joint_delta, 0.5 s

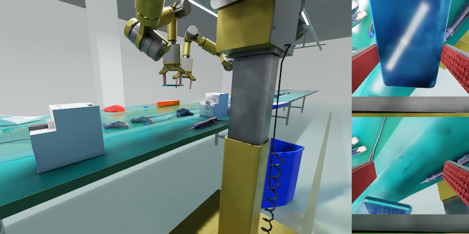R joints -37 98 -136 76 53 -107 -73, 466 -101 213, -16 30 -94, -73 -68 -9, 83. L joints -142 -109 154 -86 -45 119 -26, 391 62 233, 0 0 -100, -85 -52 0, 79. Camera -217 619 239, 71 -67 -22, -69 -72 0

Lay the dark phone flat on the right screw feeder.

R547534446407555568634500 L500500500500500500500480
